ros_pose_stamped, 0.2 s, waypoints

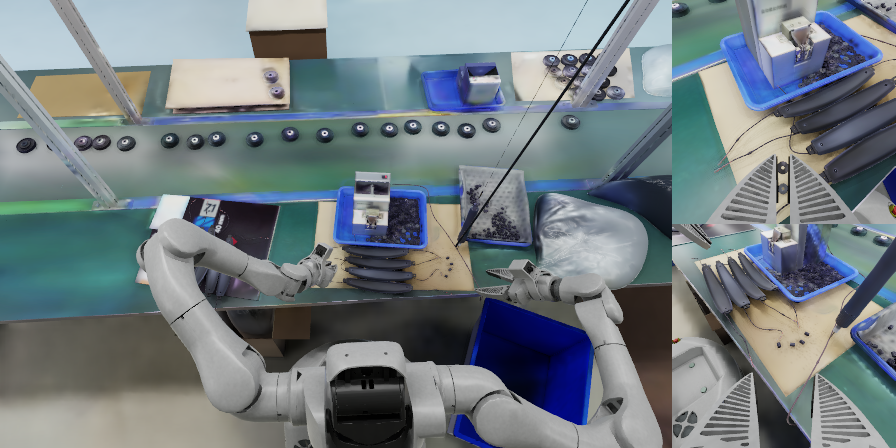R 364 -428 100, 40 49 -77, 77 -64 0, 69. L 454 59 74, 47 -31 -82, -56 -83 -1, 12. Camera -95 39 1341, 49 0 -87, -4 -100 -2
right_pose: {position: {x: 0.3639, y: -0.4279, z: 0.1003}, orientation: {x: -0.854, y: -0.398, z: -0.304, w: 0.143}}
right_gripper: {position: 0.0688}
left_pose: {position: {x: 0.4543, y: 0.0593, z: 0.0739}, orientation: {x: 0.912, y: -0.283, z: 0.284, w: 0.084}}
left_gripper: {position: 0.0124}

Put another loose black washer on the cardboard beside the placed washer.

right_pose: {position: {x: 0.3633, y: -0.4280, z: 0.0996}, orientation: {x: -0.855, y: -0.396, z: -0.303, w: 0.141}}
right_gripper: {position: 0.0696}
left_pose: {position: {x: 0.4497, y: 0.0694, z: 0.0539}, orientation: {x: 0.914, y: -0.282, z: 0.279, w: 0.086}}
left_gripper: {position: 0.0106}
